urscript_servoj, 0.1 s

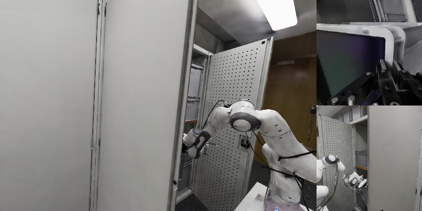R joints 57 39 -45 -128 18 188 -60, 665 64 327, 60 -26 -76, -70 28 -65, 14. Camera -48 903 832, 80 -59 -9, -58 -81 9
servoj([1.0012, 0.6866, -0.7812, -2.2408, 0.3143, 3.2837, -1.0401])
rq_move(215)

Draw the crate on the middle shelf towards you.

servoj([1.0282, 0.6742, -0.8019, -2.2569, 0.3169, 3.2780, -1.0388])
rq_move(99)
